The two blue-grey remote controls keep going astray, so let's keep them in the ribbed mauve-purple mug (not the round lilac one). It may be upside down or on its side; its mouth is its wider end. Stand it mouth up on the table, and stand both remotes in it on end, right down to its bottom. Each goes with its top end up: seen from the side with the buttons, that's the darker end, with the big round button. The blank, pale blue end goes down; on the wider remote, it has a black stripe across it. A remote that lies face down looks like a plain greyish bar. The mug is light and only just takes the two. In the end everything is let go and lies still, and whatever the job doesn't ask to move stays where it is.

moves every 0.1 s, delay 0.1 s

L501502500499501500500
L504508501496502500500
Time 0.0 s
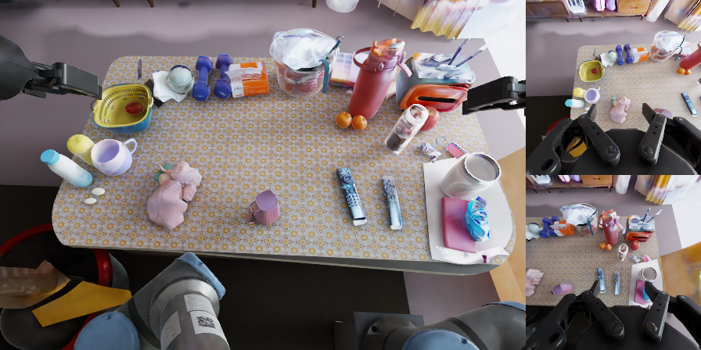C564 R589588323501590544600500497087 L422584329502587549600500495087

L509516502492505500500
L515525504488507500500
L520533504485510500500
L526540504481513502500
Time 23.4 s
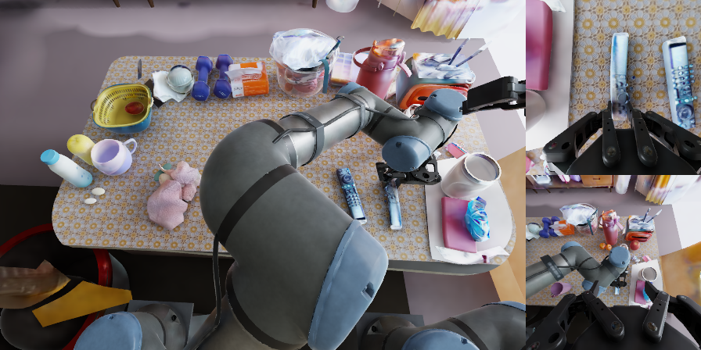C564 R589588323501590544600500497087 L590687334500599486400500504030

L500502500500500500471
L499502499
L499502499
L499502499
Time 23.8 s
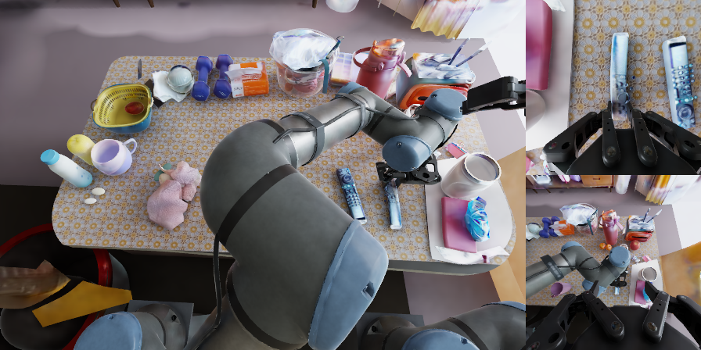C564 R589588323501590544600500497087 L590688334500599486400500504030

L499502499
L499496499
L499491499
L499486499497495501490
L501483501496490501490
L501483501494484502490
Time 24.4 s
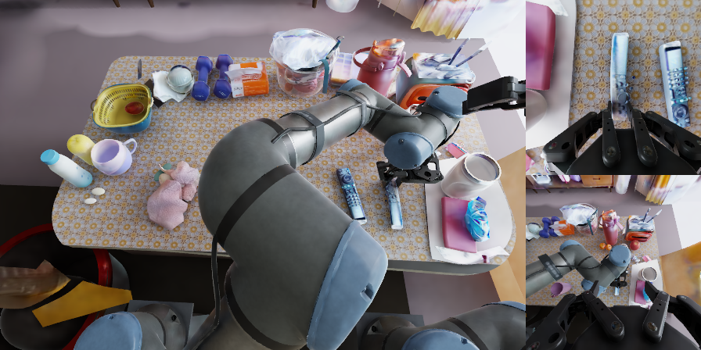C564 R589588323501590544600500497087 L590684333499599483400499498030

L501485500494483502490
L501485500494483502490
L500487499494483502490
L500487500493483503490
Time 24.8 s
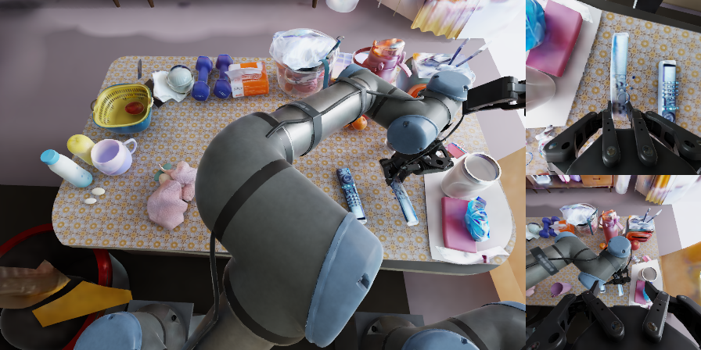C564 R589588323501590544600500497087 L590679333501597477402496480030

L500487500493482503490
L501491501495489501490
L500497500498495500490
hold
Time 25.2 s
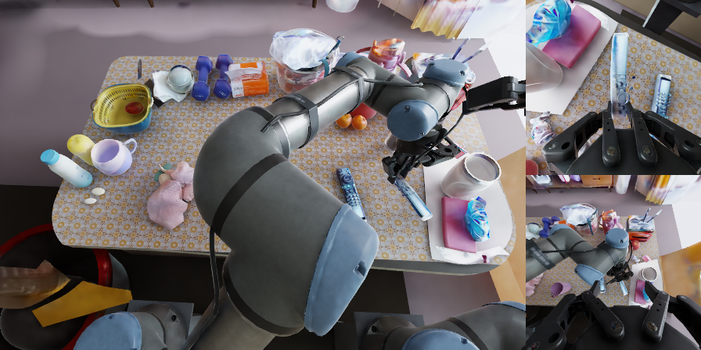C564 R589588323501590544600500497087 L590676333503595470407491464030

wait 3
L498498501500499500490
L492496502499496501490
L483493504497491502490
L472489505494485503490
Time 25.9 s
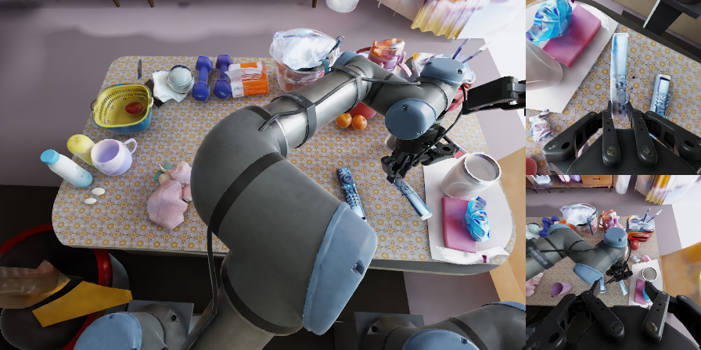C564 R589588323501590544600500497087 L588675333503595470408491461030

L463485506491480504490
L455482507489476505490
L449479506488472507490
L444476504486468508490
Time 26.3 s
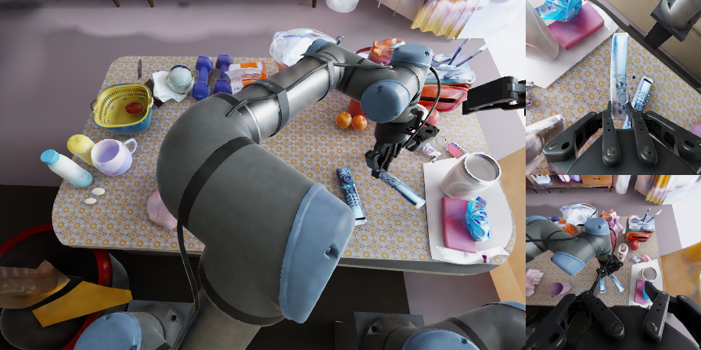C564 R589588323501590544600500497087 L572669336508591459425478438030

L440473500484464509490
L437471497482462509490
L435469493480459510490
L435467490478457511490
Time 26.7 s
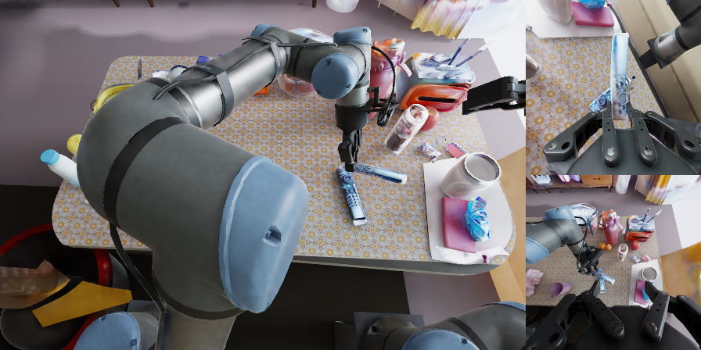C564 R589588323501590544600500497087 L553661335518583448458458419030

L437466486476455512490
L440465482474455513490
L444465479471454512490
L448465478469454512490
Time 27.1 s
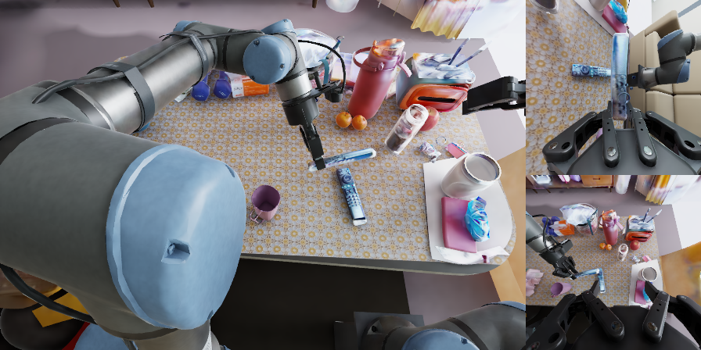C564 R589588323501590544600500497087 L528647328542568439518428432030

L453466477467453511490
L459468477466455511490
L464471477464455509490
L469473480463457508490
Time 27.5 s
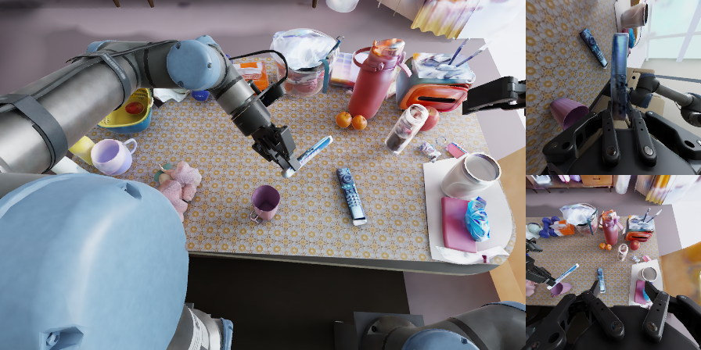C564 R589588323501590544600500497087 L512635319569550447552416489030

L474476482463458506490
L478479485463461504490
L482483488463462501490
L484486491463464499490
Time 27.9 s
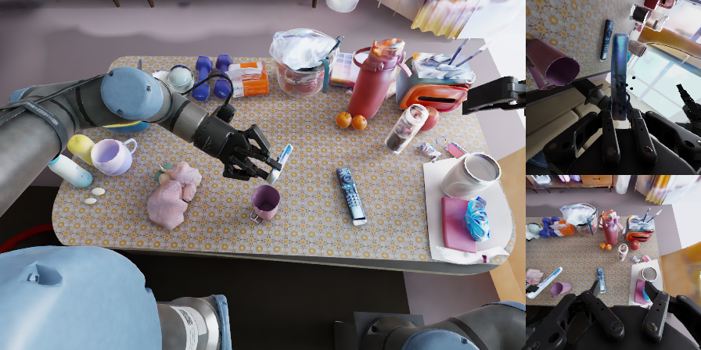C564 R589588323501590544600500497087 L503627313589533468545429554030

L487489494464467497490
L488492496466470496490
L490495499468472494490
L491498500471474494490
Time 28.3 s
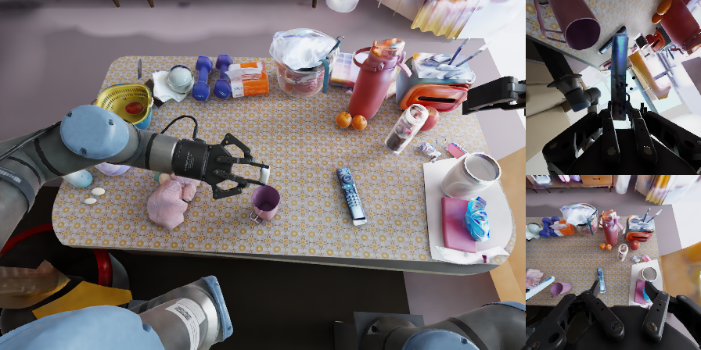C564 R589588323501590544600500497087 L499624311597521491517456588029

L492500502474478493490
L493501503477481493490
L494502504481484493490
L495502503485487494490
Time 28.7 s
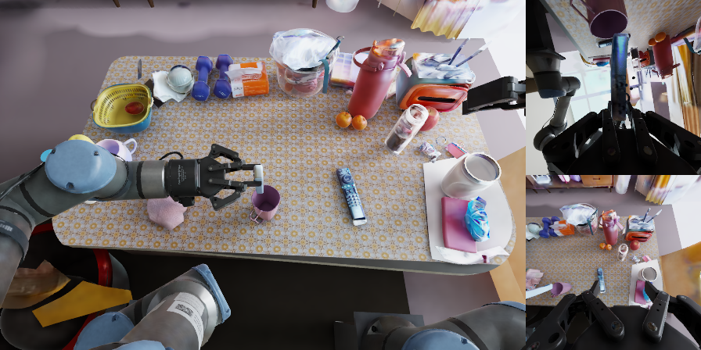C564 R589588323501590544600500497087 L497624312598512513489486598029

L496502502489491496490
L498501501493495497490
L499501501497497499490
hold
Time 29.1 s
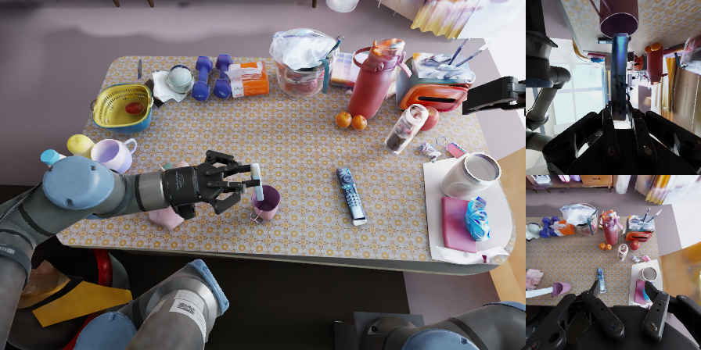C564 R589588323501590544600500497087 L495625313597510522478499598029

hold
hold
hold
L500506501
L499512501
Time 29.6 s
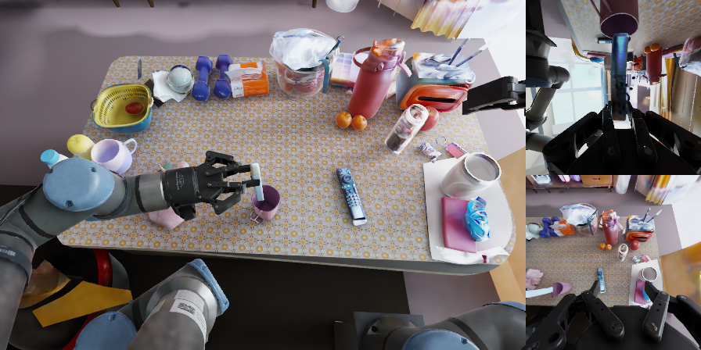C564 R589588323501590544600500497087 L495625313597510523477500597030

L499516501500500499490
L499516500
L500513500
L499513500500500499490
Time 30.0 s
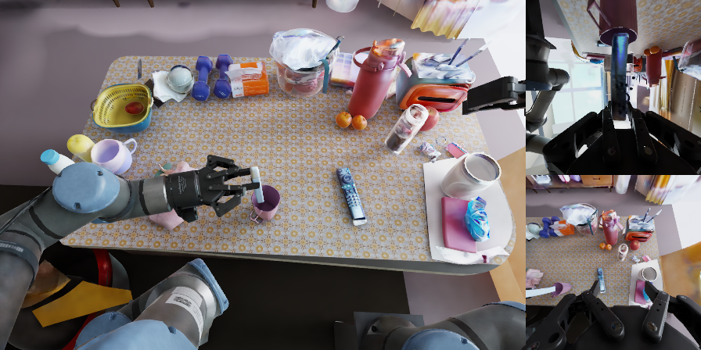C564 R589588323501590544600500497087 L495631313597509523477500597030

L499514500
L499517499500500498490
L499517499
L499514499
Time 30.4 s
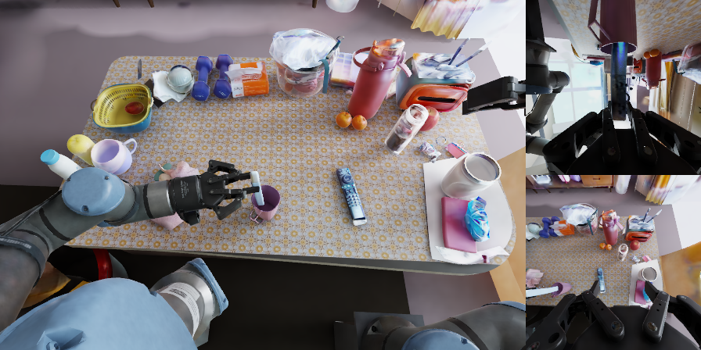C564 R589588323501590544600500497087 L495636313597507523477500597030

L499513500501501499490
L500514499
L500515499
L500514499
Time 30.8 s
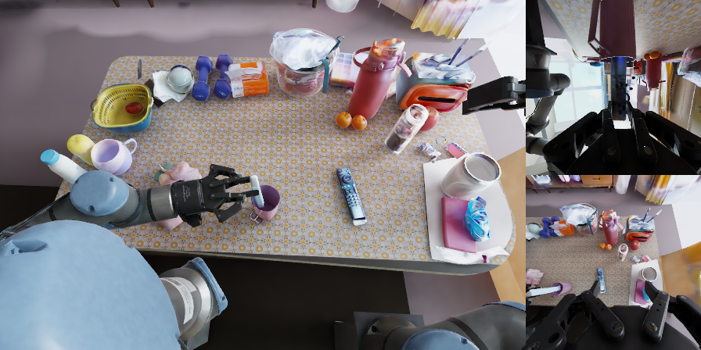C564 R589588323501590544600500497087 L494642313597506522478499597030

L499512500500500499490
L499509500
L500508499
L500508499
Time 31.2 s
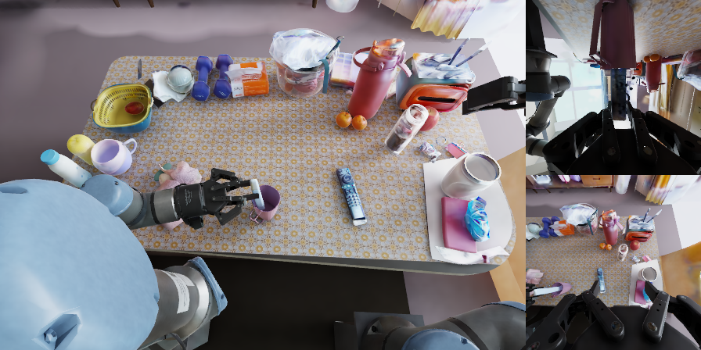C564 R589588323501590544600500497087 L494645313597505523477500597030

L500509499
L499508499
L499507499500500499490
L499507500
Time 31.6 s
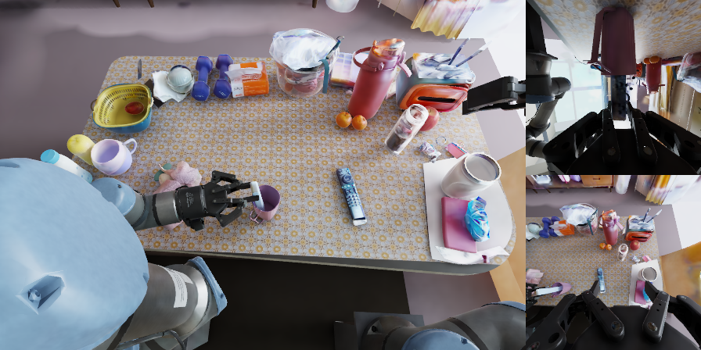C564 R589588323501590544600500497087 L494648313597505523477500597030

L500506500
L500505500
L500504499
L500505500
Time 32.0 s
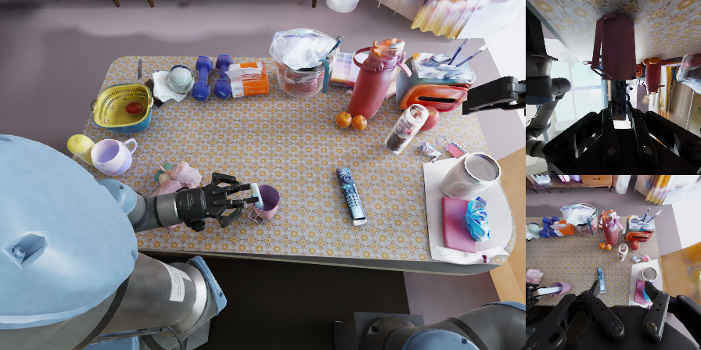C564 R589588323501590544600500497087 L494650313597504523477500597030

L500504499
L500503500
L500503499
L500503500
